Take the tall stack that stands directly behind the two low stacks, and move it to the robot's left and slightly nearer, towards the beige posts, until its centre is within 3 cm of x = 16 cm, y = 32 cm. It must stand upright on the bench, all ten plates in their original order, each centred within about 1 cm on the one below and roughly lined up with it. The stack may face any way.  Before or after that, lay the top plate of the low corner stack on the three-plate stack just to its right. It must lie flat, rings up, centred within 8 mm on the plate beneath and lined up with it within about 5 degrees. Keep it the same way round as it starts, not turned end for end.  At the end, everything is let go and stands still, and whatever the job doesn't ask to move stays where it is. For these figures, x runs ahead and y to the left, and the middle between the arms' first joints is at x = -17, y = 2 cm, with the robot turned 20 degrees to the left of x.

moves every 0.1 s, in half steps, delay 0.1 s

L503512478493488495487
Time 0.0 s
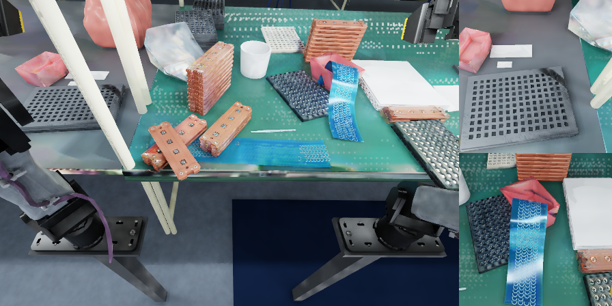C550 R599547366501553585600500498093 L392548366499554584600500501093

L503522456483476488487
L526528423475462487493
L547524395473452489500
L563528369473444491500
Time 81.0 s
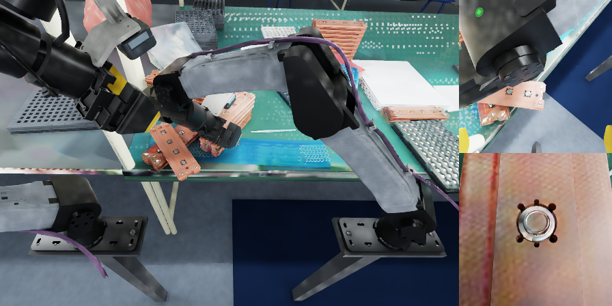C550 R497614364537576553583498444092 L469561324550574545567500425081

hold
R496498501
R496498501
R498498502500500502460
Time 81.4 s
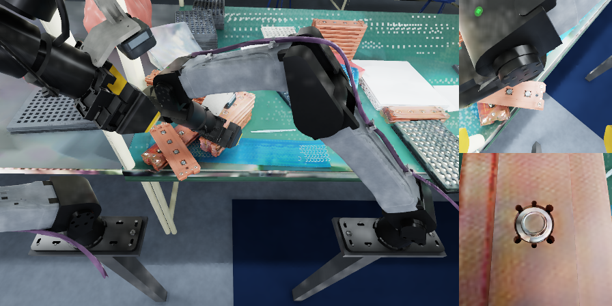C550 R497614364538576553583498444092 L469561324550574545567500425081

R498500500500500502460
R500500500500500500460
R498502500500500502460
R498502500500500502460
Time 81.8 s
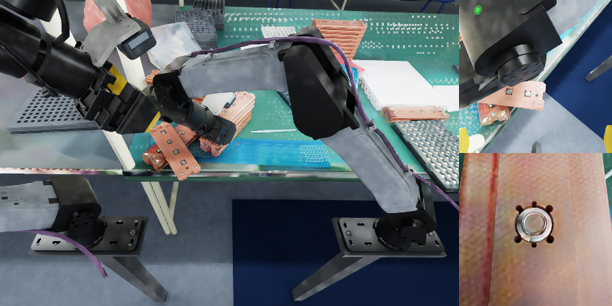C550 R497614364538576553583498444060 L469561324550574545567500425081

R498500500500500502460
R500494502
R500486502502500502490
R500466504504500502490
R501446506506498503490
R503420506510498503490
R505396511512498503490
R508370513516496504490
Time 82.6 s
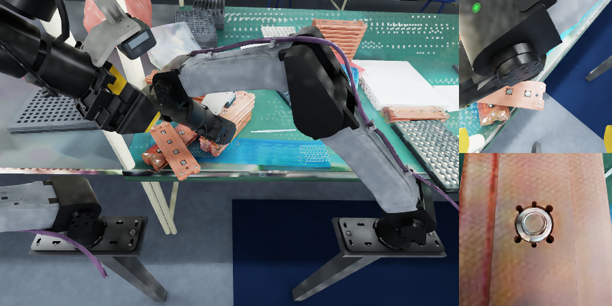C550 R497613364537577552583498444060 L469560324550574545567500425081

R514348520522494503490
R525330527524486501490
R532308534528478501490
R529290546532462504490
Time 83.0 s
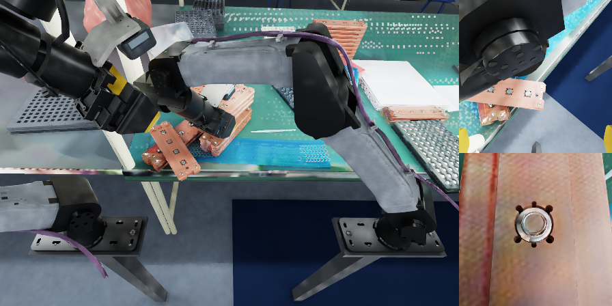C550 R496606364535578552584498445060 L469560324550574545567500425081

R527284556536452504490
R511306570538442503490
R493330586540440503490
R470356593542436505490
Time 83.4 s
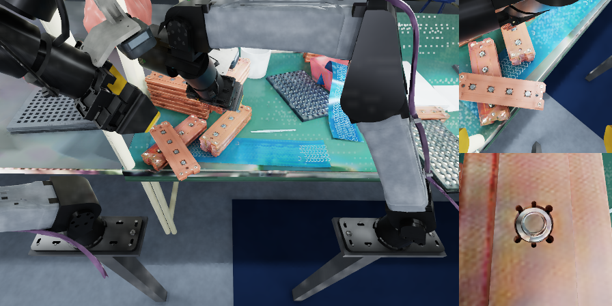C550 R498587366520578560594501467060 L469560324550574545567500425081

R456368593541432507490
R440370591543428513490
R426362592542424521490
R416354592543420528490
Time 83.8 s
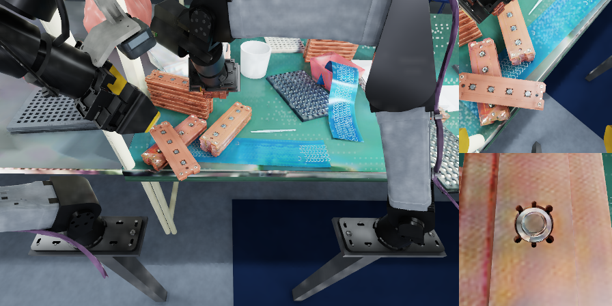C550 R494586375504576564600493501060 L469560324550574545567500425081

R410344592544418532490
R408338587546414536490
R409332583547412540490
R410336577547412542490
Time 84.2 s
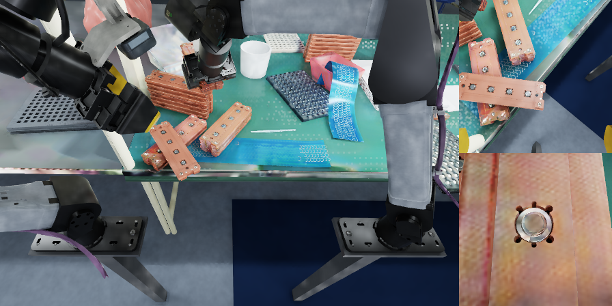C550 R487587383481578559591492540060 L469560324550574545567500425081

R412342572547410544490
R415354566543412544490
R414364560541414543490
R414370558541418543490
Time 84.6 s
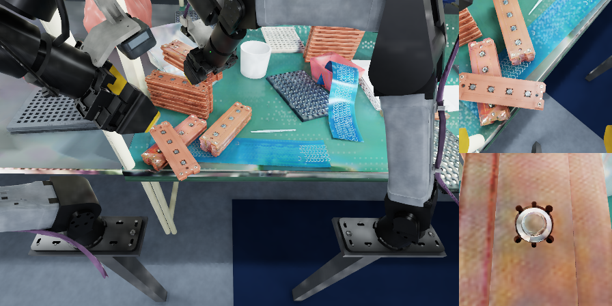C550 R484587389460580546570495571060 L469560324550574545567500425081

R417372550539422545490
R427374539537434545490
R436374532535442543490
R442384527529456540490
